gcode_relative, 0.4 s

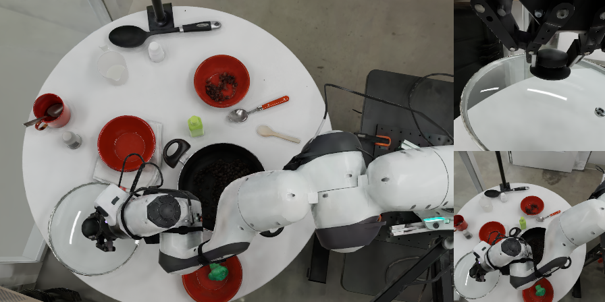R 835 237 136, 60 16 -78, 26 -97 0, 45. Camera 500 254 1437, 3 -21 -98, -98 -18 1

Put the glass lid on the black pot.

G91 G1 X-0.2 Y-0.1 Z-1.5 A0.0 B0.0 C-0.1 S5.0
